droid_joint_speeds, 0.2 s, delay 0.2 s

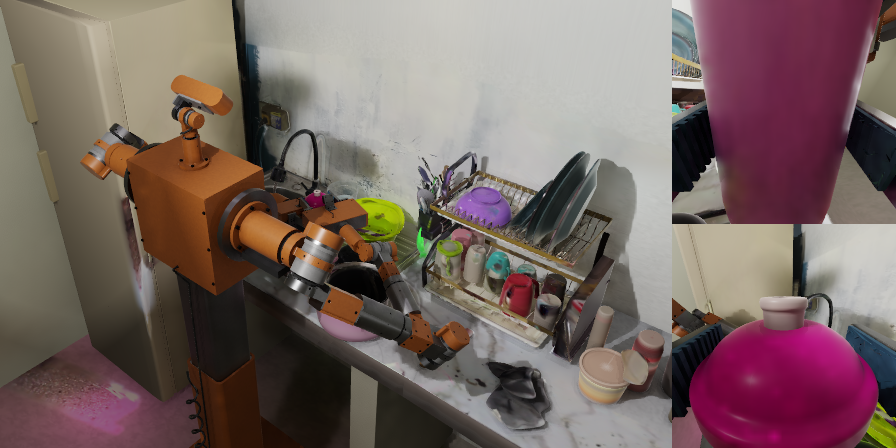R joints 137 -58 -145 -111 73 20 -14, 400 -7 449, 39 92 -1, 92 -39 0, 77. L joints -119 -75 153 -71 34 -62 -70, 397 -11 378, -26 -94 21, -96 28 8, 67. Camera -777 -1076 1451, 63 53 -56, 65 -76 0

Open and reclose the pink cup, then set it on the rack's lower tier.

[-0.01, -0.02, 0.07, -0.03, -0.04, 0.07, 0.05, 0.58, -0.02, 0.01, 0.02, 0.00, -0.02, 0.00, 0.01, 0.69]
